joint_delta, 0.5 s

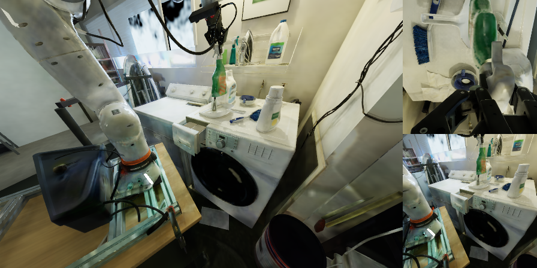R joints 8 -14 4 -101 1 107 -4, 549 128 471, 31 8 -95, -26 97 -1, 28. Camera 78 -484 446, 39 73 -56, 86 -51 -6

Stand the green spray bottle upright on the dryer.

R573427546419549502413472
